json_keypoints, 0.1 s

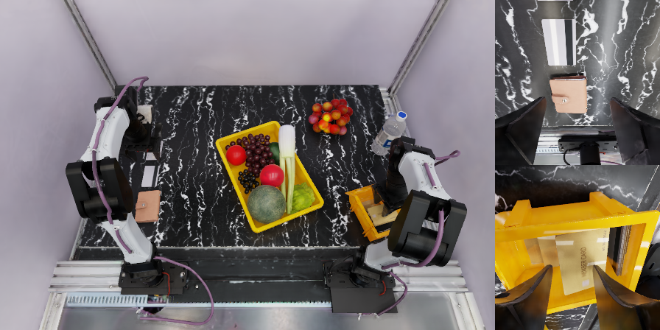R 189 -395 81, -13 -28 -95, -95 -24 20, 43. L 341 350 140, 18 -1 -98, 1 -100 1, 71. Camera -172 14 963, 50 1 -86, 0 -100 -1
{"right": {"points": [204.4, -361.8, 195.6, 219.1, -387.5, 75.1, 159.2, -402.9, 87.6]}, "left": {"points": [319.8, 351.4, 257.7, 341.8, 304.5, 140.2, 340.9, 395.7, 139.0]}}

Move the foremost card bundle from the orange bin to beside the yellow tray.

{"right": {"points": [187.2, -363.5, 202.7, 207.4, -387.9, 81.3, 137.7, -406.3, 95.6]}, "left": {"points": [319.6, 351.5, 257.7, 341.5, 304.2, 140.3, 340.7, 396.0, 139.1]}}
